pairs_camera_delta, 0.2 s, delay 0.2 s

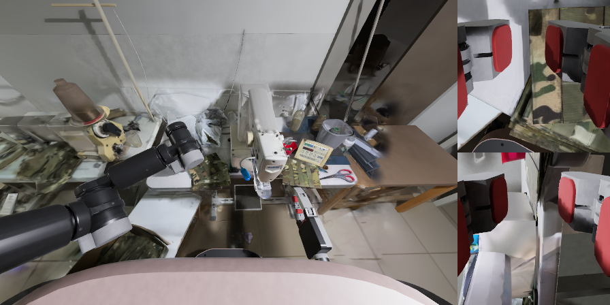R 328 199 761, -3 -67 74, 0 74 67, 49. L -222 78 818, -18 34 92, 88 -35 31, 34. Base. Camera 749, 0 -64 -77

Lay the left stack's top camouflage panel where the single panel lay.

R: position x=+0 y=+0 z=+0 rotation rx=-0.1 ry=+0.0 rz=+0.0 grip=-1 | L: position x=+2 y=+10 z=+17 rotation rx=+0.4 ry=-0.4 rz=-1.0 grip=-2 | base forward=+0 left=+0 turn_left=+0.0
